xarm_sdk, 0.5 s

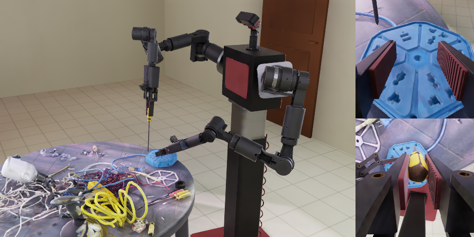R 472 12 242, 11 11 -99, 15 -99 -9, 17. L 427 56 48, 31 -80 -51, -93 -36 0, 48. Camera 933 1679 841, -32 -88 -34, -94 34 0
right.set_servo_cartesian([472.0, 11.5, 242.1, -174.8, -6.9, 7.8])
right.set_gripper_position(171)
left.set_servo_cartesian([427.2, 56.4, 47.7, -179.6, -59.3, -69.5])
left.set_gripper_position(479)

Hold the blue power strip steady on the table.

right.set_servo_cartesian([464.2, 4.3, 242.0, -177.3, -8.1, 28.8])
right.set_gripper_position(0)
left.set_gripper_position(495)
